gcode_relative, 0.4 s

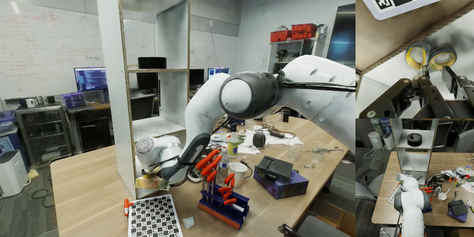R 765 72 70, 42 -38 -83, 67 74 0, 21. Camera 82 436 628, 78 -56 -29, -58 -81 0

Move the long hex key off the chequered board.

G91 G1 X-39.7 Y30.2 Z5.0 A2.6 B3.7 C6.9 S21.9
